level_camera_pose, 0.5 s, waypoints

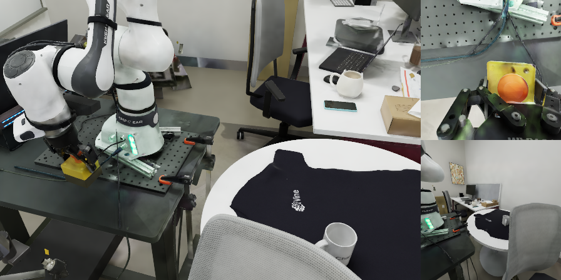R -344 669 763, 12 97 20, 91 -2 -42, 76. Camera 907, 0 61 80, 100 0 0
R414667441512597520591498458076

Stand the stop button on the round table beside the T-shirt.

R428661432508597523595500468036
